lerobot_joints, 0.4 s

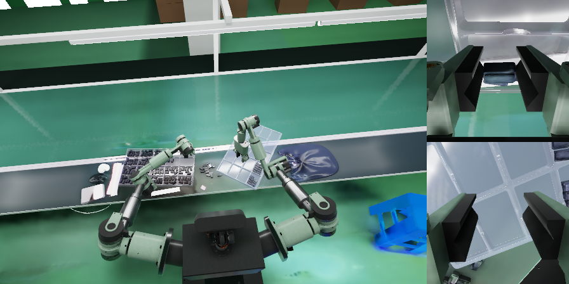R joints 159 -92 -90 -67 8 134 77, 515 -191 127, 0 -6 -100, -82 -57 4, 37. L joints 23 87 -37 -64 -43 90 125, 634 151 45, 29 -3 -96, 11 99 0, 25. Camera -186 23 1361, 56 -3 -83, -10 -100 -3
{"right_j1.pos": 159.2, "right_j2.pos": -92.4, "right_j3.pos": -89.7, "right_j4.pos": -67.1, "right_j5.pos": 8.0, "right_j6.pos": 134.4, "right_j7.pos": 77.5, "right_grip.pos": 49, "left_j1.pos": 22.7, "left_j2.pos": 86.9, "left_j3.pos": -37.3, "left_j4.pos": -63.8, "left_j5.pos": -43.3, "left_j6.pos": 89.6, "left_j7.pos": 125.1, "left_grip.pos": 33}

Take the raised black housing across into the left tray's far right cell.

{"right_j1.pos": 156.7, "right_j2.pos": -91.7, "right_j3.pos": -89.8, "right_j4.pos": -70.5, "right_j5.pos": 8.9, "right_j6.pos": 134.7, "right_j7.pos": 76.4, "right_grip.pos": 50, "left_j1.pos": 23.1, "left_j2.pos": 86.0, "left_j3.pos": -37.7, "left_j4.pos": -64.6, "left_j5.pos": -43.5, "left_j6.pos": 89.0, "left_j7.pos": 126.3, "left_grip.pos": 28}
